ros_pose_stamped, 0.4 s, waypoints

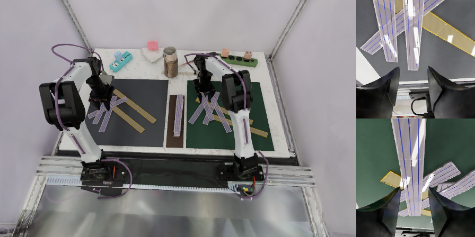R 394 -167 20, -2 0 -100, 26 -97 0, 44. L 308 345 77, -1 0 -100, -14 -99 0, 44. Camera -199 -35 866, 49 1 -87, 1 -100 -1
right_pose: {position: {x: 0.3942, y: -0.1671, z: 0.0199}, orientation: {x: -0.992, y: -0.129, z: 0.010, w: 0.001}}
right_gripper: {position: 0.0438}
left_pose: {position: {x: 0.3076, y: 0.3445, z: 0.0765}, orientation: {x: 0.998, y: -0.069, z: -0.005, w: 0.001}}
left_gripper: {position: 0.0438}

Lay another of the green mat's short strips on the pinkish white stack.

right_gripper: {position: 0.0448}
left_pose: {position: {x: 0.3047, y: 0.3461, z: 0.0722}, orientation: {x: 0.997, y: -0.073, z: -0.009, w: 0.001}}
left_gripper: {position: 0.0450}
